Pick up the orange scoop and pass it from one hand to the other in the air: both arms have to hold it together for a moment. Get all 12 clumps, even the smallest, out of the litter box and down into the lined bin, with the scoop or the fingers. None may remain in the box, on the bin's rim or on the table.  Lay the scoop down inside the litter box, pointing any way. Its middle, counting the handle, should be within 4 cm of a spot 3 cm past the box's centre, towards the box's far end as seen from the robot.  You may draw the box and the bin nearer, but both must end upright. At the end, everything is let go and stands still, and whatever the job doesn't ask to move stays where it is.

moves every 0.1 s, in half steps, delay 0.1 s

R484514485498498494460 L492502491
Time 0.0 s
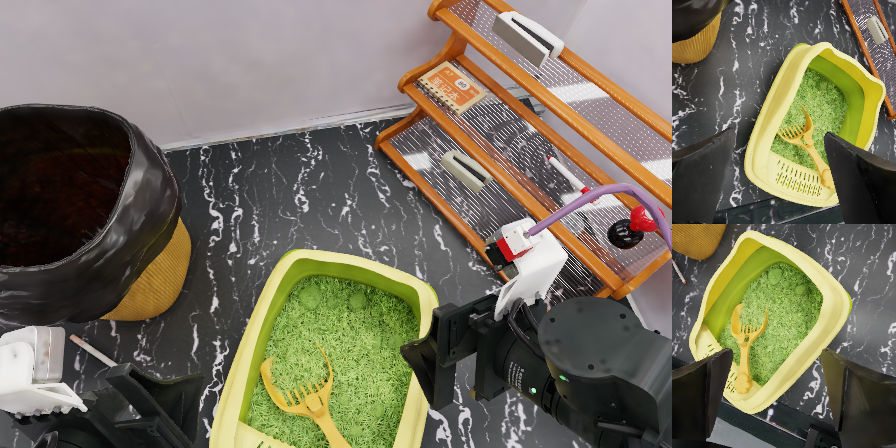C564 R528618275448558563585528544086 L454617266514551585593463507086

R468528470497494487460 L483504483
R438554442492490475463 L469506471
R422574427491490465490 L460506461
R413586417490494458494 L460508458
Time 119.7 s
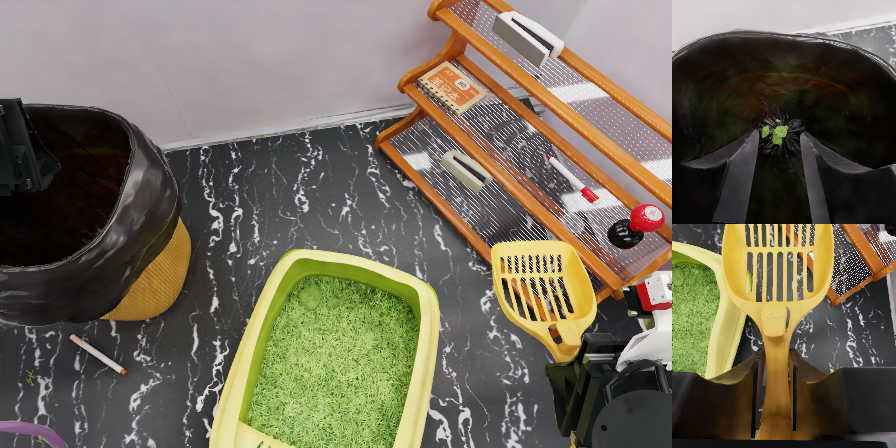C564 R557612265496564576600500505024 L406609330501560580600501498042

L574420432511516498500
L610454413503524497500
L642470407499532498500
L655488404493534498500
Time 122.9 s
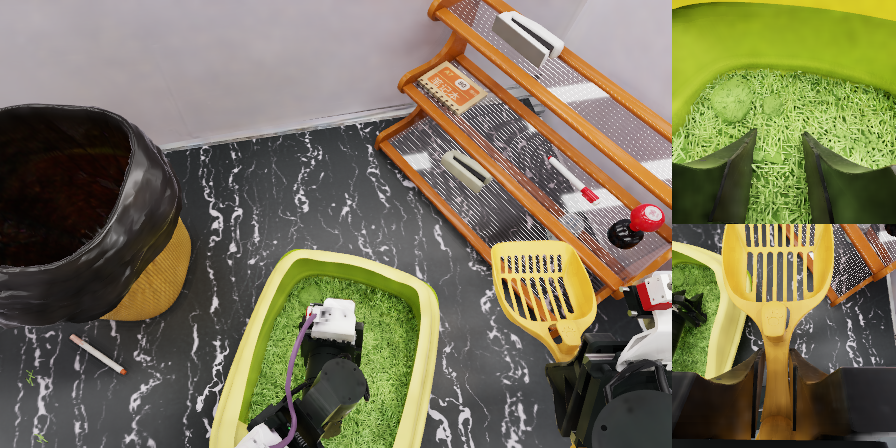C564 R557612265496564576600500505024 L499680299512535593599500487042

L492504509
L491504505
L493504501
L494504500
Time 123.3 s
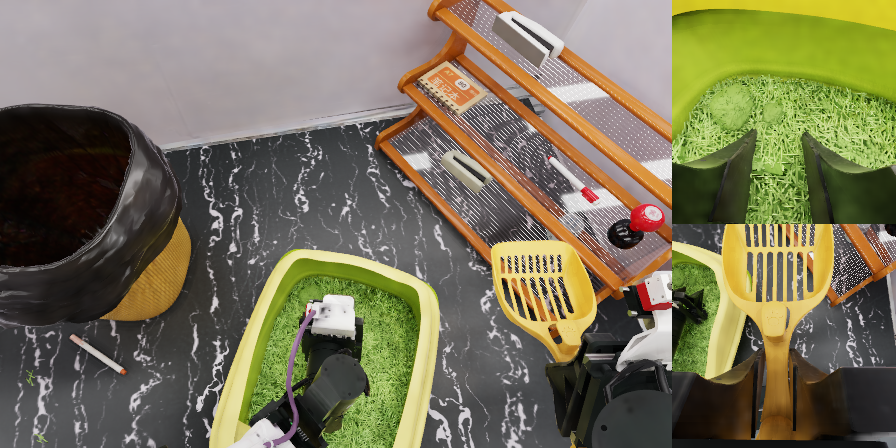C564 R557612265496564576600500505024 L499680300511533594599500489042

L496504498
L496504498
L499504498
L499504498
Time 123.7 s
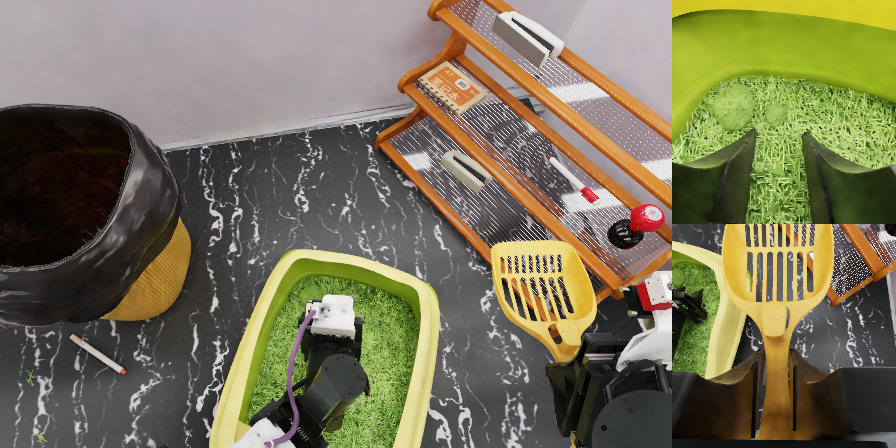C564 R557612265496564576600500505024 L498680301510533594599500490042

L499504498
L499504498
L499504498
L499504498
L499504498
L499504498
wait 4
L501504510
L504502523
L505502533
L506502537
L507502523
L508504509
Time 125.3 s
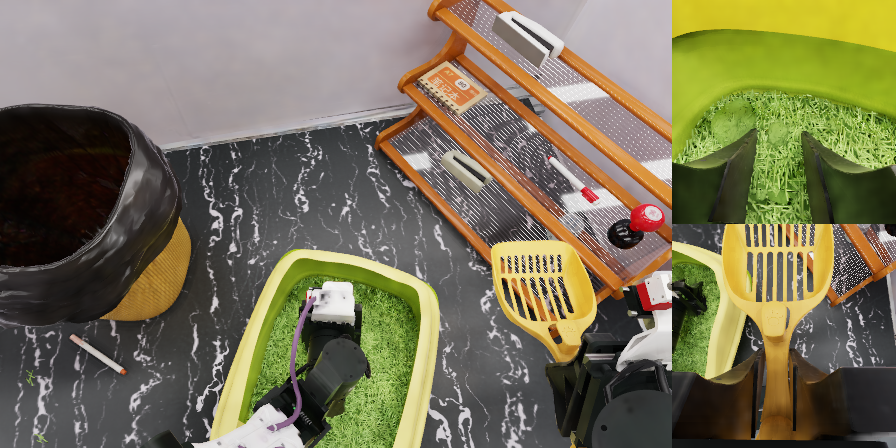C564 R557612265496564576600500505024 L498680307507533594600501492042

L510504496499506498500
L512502495499506498500
L510502496499506498500
L510504496499506498500
L510502496499504498460
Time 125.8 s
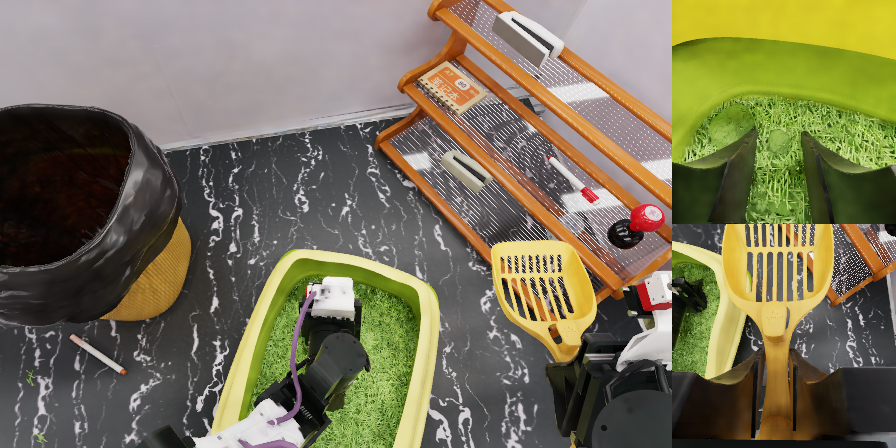C564 R557612265496564576600500505024 L498680307507533594600501492042

L509502495499504498460
L507502496499504498473
L505502496499502498484
L505502496499502498484
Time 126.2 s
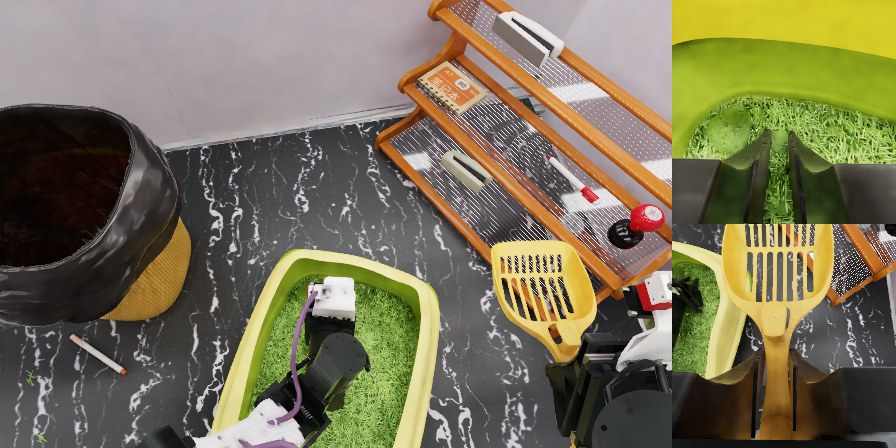C564 R557612265496564576600500505024 L498680307508533594600501491017

L505502496499502498484
L503502497
hold
hold
hold
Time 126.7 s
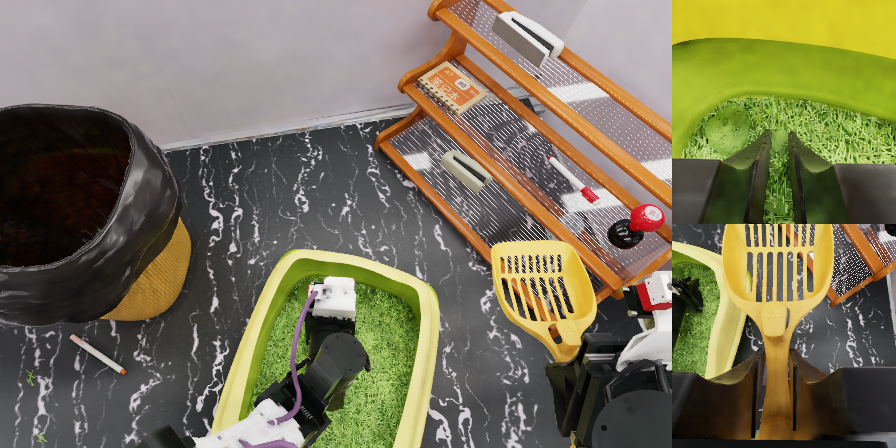C564 R557612265496564576600500505024 L498680307509533594600501490017

L498478486
L499456472
L490412450
L486368433499500498490
L470320439500502497490
L451296453500502497490
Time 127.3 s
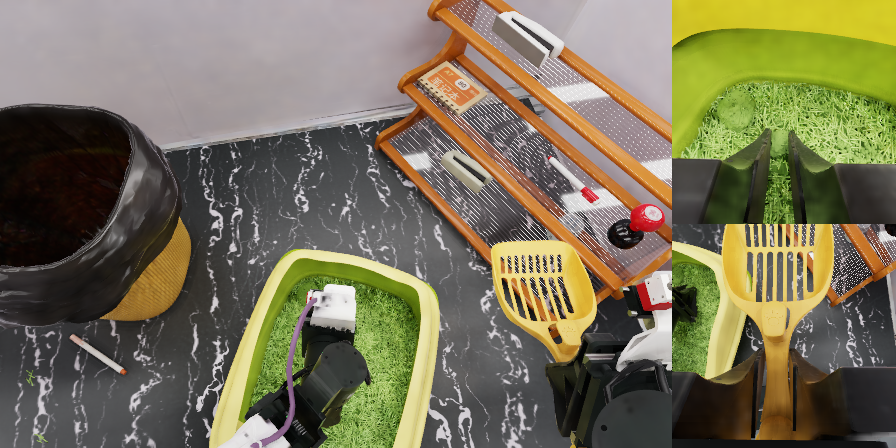C564 R557612265496564576600500505024 L498673300512538592599502487017

L421310465494504502490
L407330473488508508490
L393342490484510512490
L388346494482514513490
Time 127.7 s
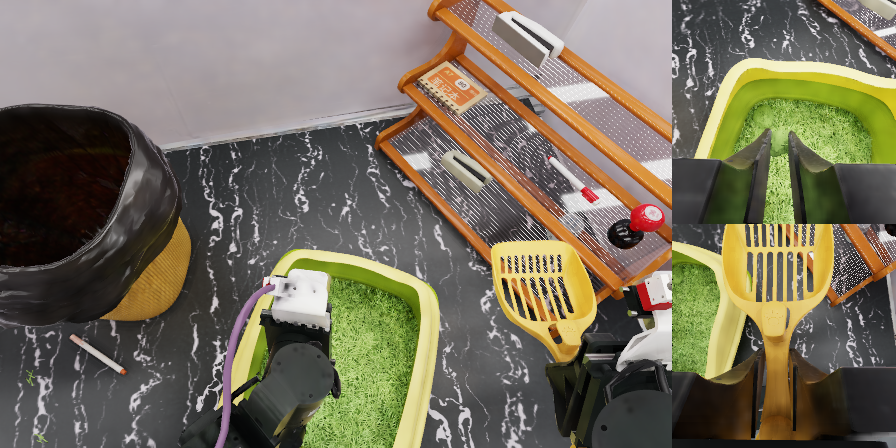C564 R557612265496564576600500505024 L488640295517540590598497483017

L384350495482518516490
L383356494482522516490
L383362494482524516490
L383364494482526516490
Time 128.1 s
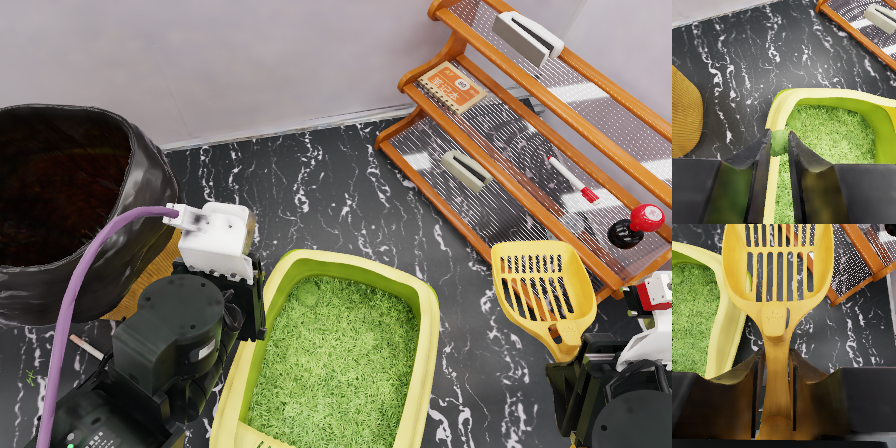C564 R557612265496564576600500505024 L473619298520547586598497479017

L378376501483522515490
L376398513483518515490
L368442531483508515490
L361468545486500512490
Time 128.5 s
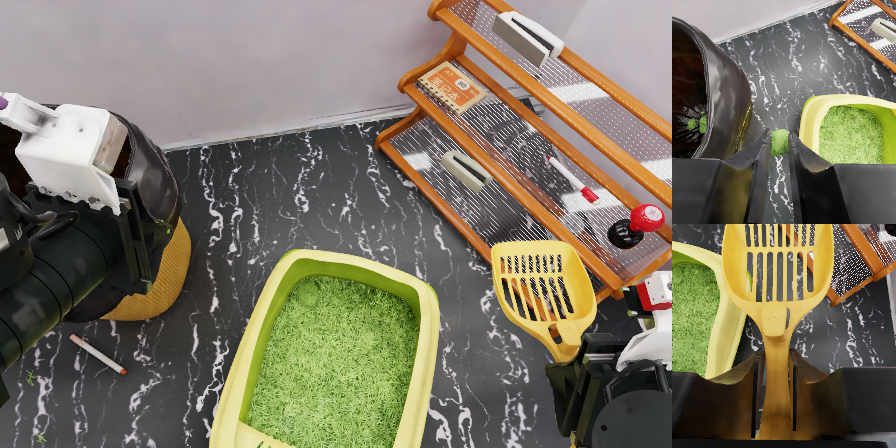C564 R557612265496564576600500505024 L452597303522551583597498475017

L357492559492492509490
L355500572501484507490
L356500582507478508490
L357494589512476508490
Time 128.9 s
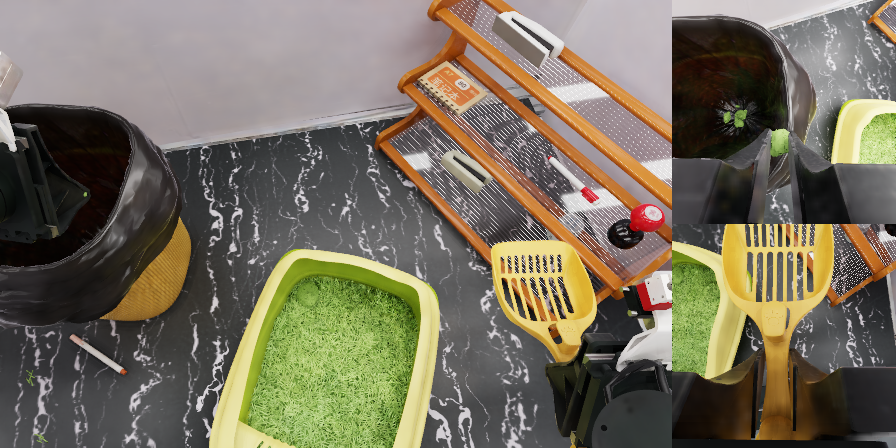C564 R557612265496564576600500505024 L428598313515558580599497484017

L374498584512478508490
L389510574509480508490
L424544553498486510490
L452568542491490511490
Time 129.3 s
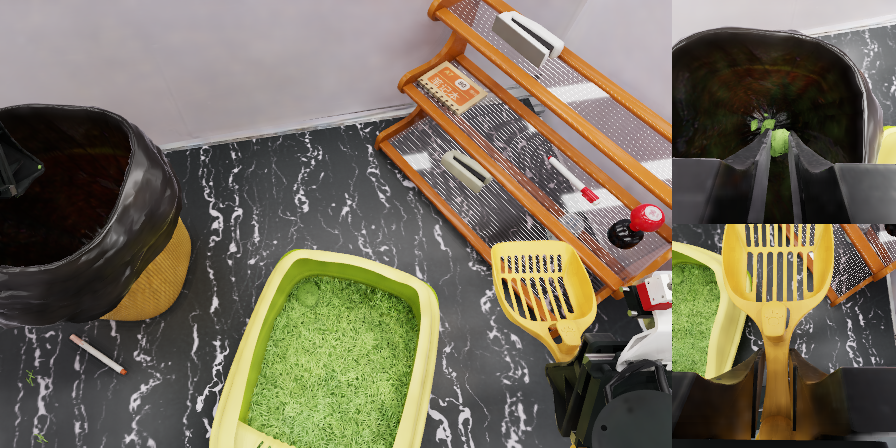C564 R557612265496564576600500505024 L408606326504560580600496498017

L476592527485494510490
L483608520481496512490
L485594519484496512540
L487566525492498515540
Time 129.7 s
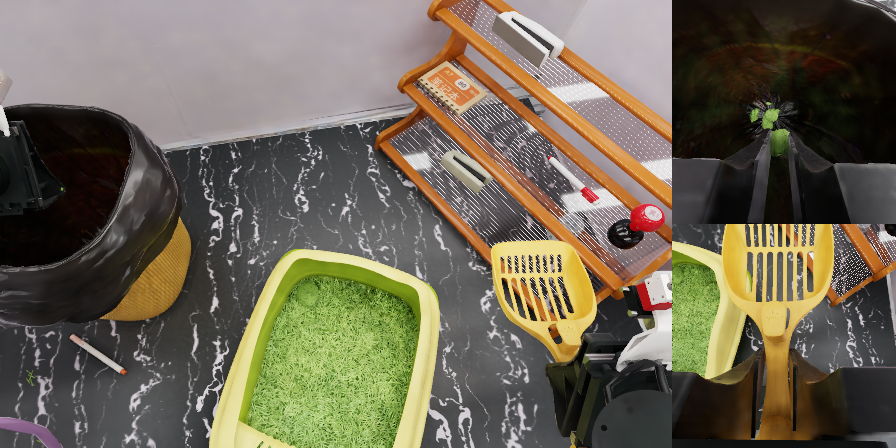C564 R557612265496564576600500505024 L407622326505571570600494500018

L488524526503500516540
L489498523508500515522
L487484522512500514518
L484480522512500514511
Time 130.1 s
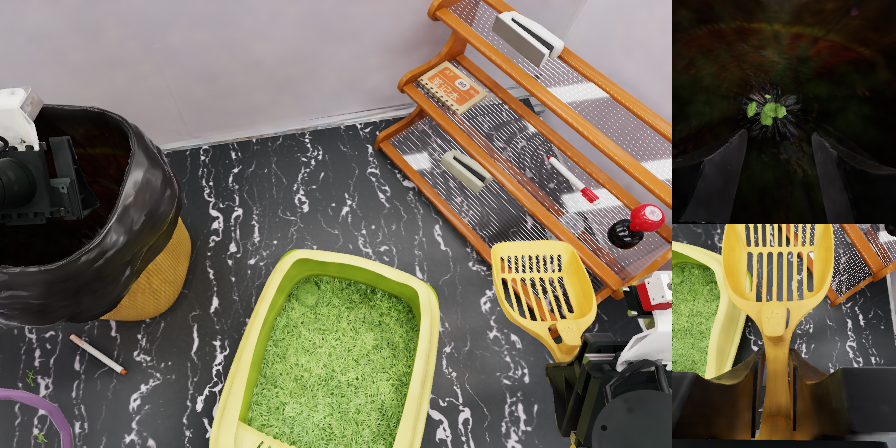C564 R557612265496564576600500505024 L407631327504576565600494501069

L486480520512500514500
L485480519512500514500
L486480518511500512500
L491484514508500509500
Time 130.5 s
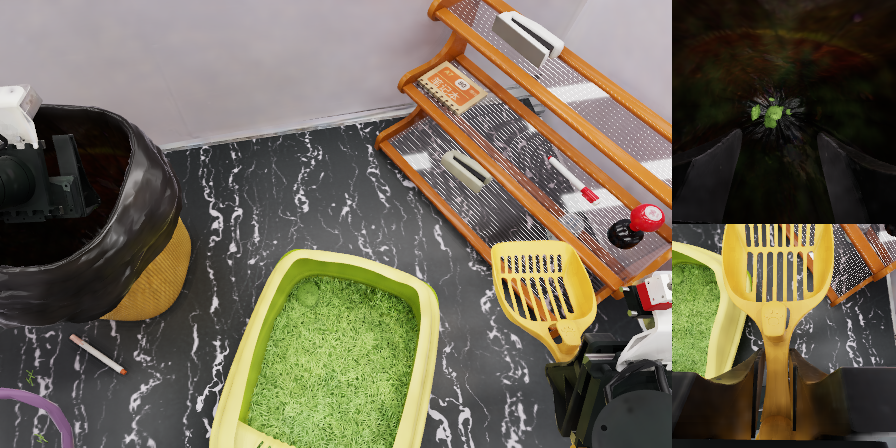C564 R557612265496564576600500505024 L406630328501574567600498501074

L497488508505500506500
L498490504
L501492502
L500494500
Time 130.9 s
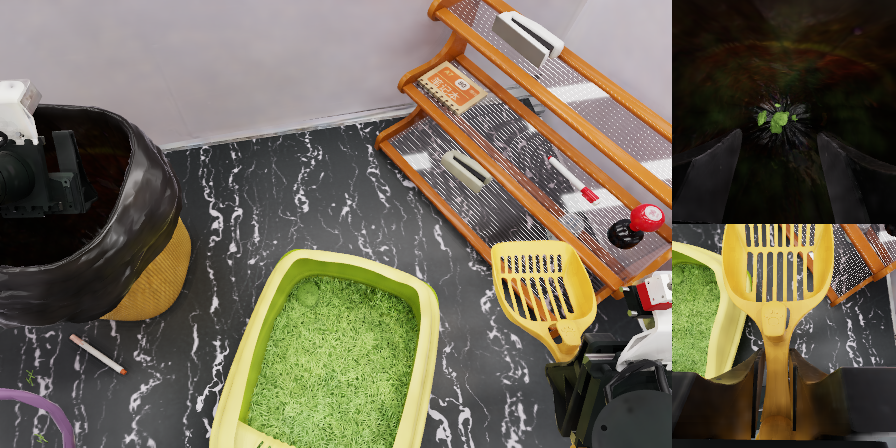C564 R557612265496564576600500505024 L405629329499573568600500500074

L502494499
L502494499
L502496499
hold
hold
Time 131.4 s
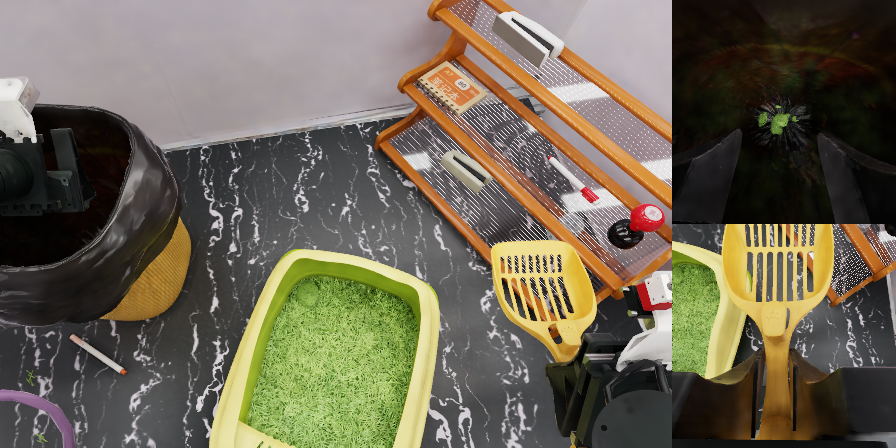C564 R557612265496564576600500505024 L405628330499572569600501500074

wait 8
L499476496506500498500
L498450494511500498500
L495402491523500499500
L491358489534502499500
L501340477537504500500
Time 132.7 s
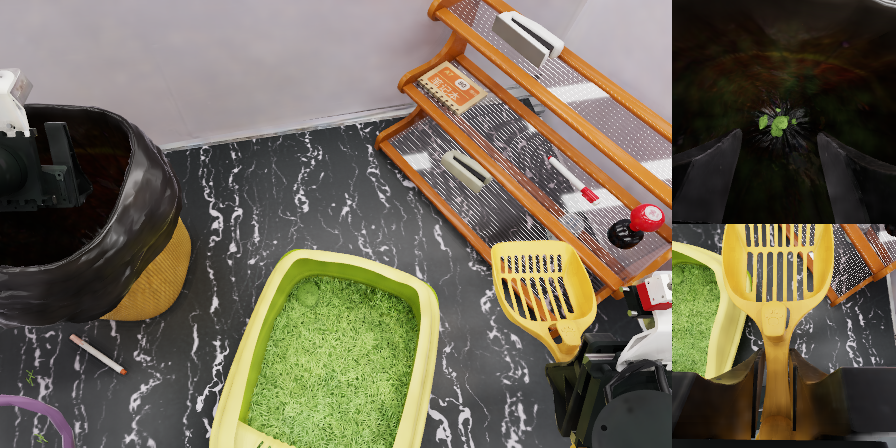C564 R557612265496564576600500505024 L405623331500569572600501500074

L509336465537506500500
L538368443527510497500
L564398430519516497500
L602438410507524496500
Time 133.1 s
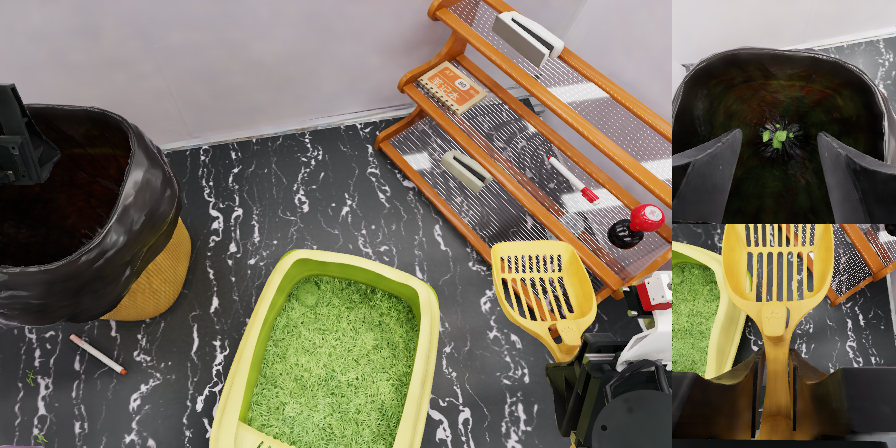C564 R557612265496564576600500505024 L407601328501555583600502497074

L632468402497530497500
L654488399493536498500
L654492399493536498500
L646508403493528501500
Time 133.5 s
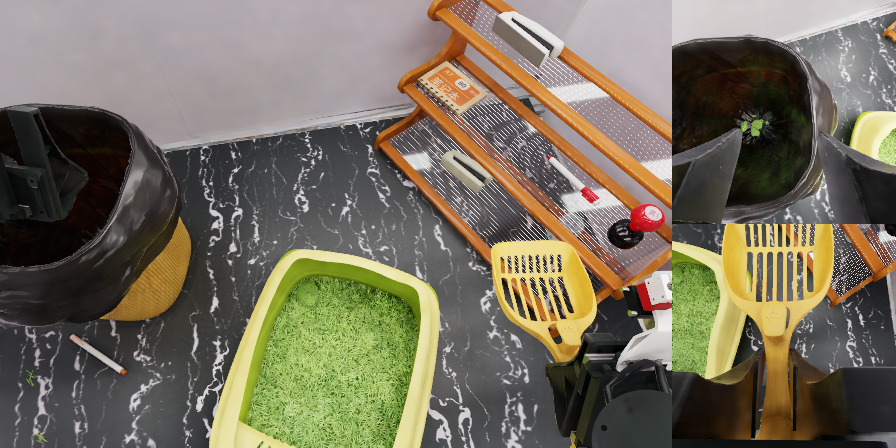C564 R557612265496564576600500505024 L431593313517554583598502479074

L643520406493520501500
L641542421498506504500
L636554439502492506500
L625568467511474506500
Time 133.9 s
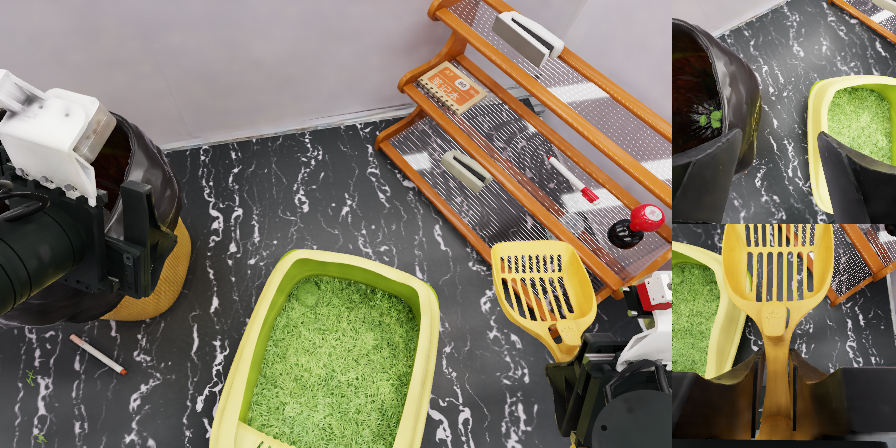C564 R557612265496564576600500505024 L455597298528558577594502465074

L618572489519462507500
L610578504525450507500
L604578509529446506500
L597584519532440506500
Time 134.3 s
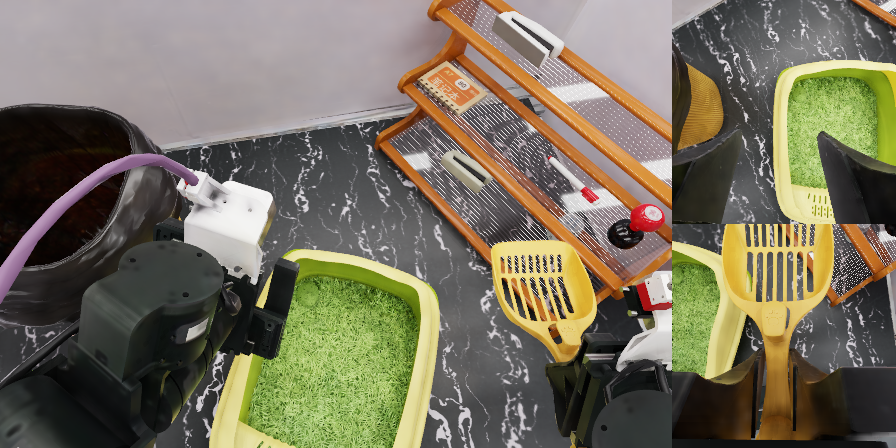C564 R557612265496564576600500505024 L478612290520559579594510469074

L592604526531438508500
L563634535531436510500
L537648539531438510500
L493654546532440509500
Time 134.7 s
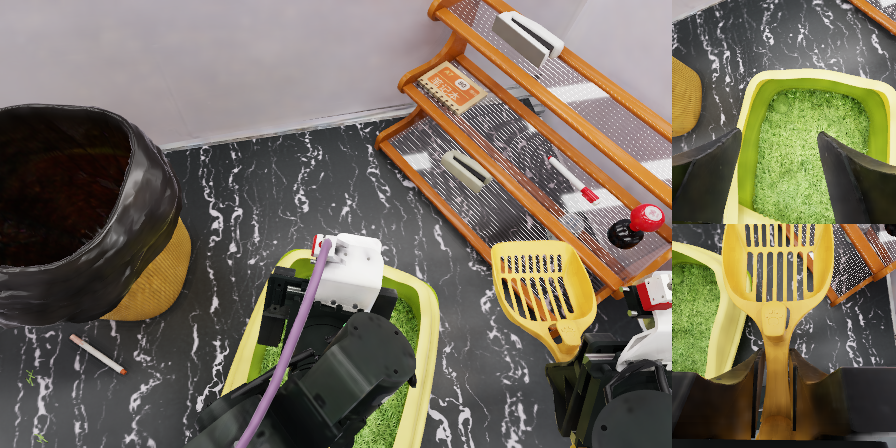C564 R557612265496564576600500505024 L497633291497550586597521491074

L468648555534444508500
L451642559532452506500
L446636563531458505500
L446620569527468500500
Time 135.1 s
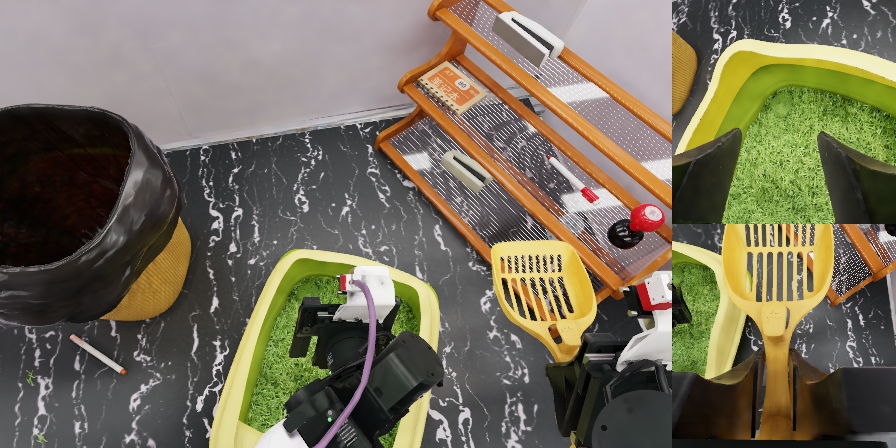C564 R557612265496564576600500505024 L495655296479543588596528509074

L450606571523474499500
L459578560518482500500
L467558550516488500500
L469544535513492502500
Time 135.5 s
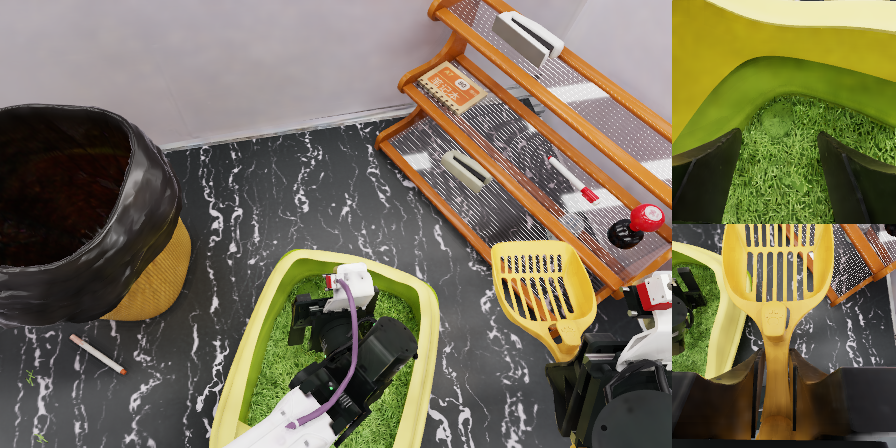C564 R557612265496564576600500505024 L491672305471537588595526520074

L469540525508492503500
L471532515504494505500
L471526507501494507500
L473520500501494507500
